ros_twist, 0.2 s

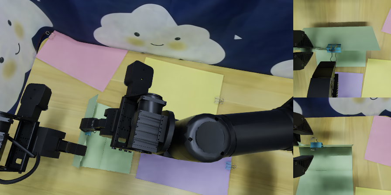R 241 178 202, -2 56 -83, 1 -83 -56, 47. L 183 215 173, 0 -29 -96, 0 -96 29, 9. Camera 174 33 793, 29 6 -96, 19 -98 0

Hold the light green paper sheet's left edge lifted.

right_twist: {linear: {x: 0.004, y: -0.072, z: 0.074}, angular: {x: -0.01, y: -0.03, z: 0.00}}
right_gripper: {position: 0.060}
left_twist: {linear: {x: 0.004, y: 0.083, z: 0.002}, angular: {x: 0.12, y: 0.00, z: 0.03}}
left_gripper: {position: 0.000}
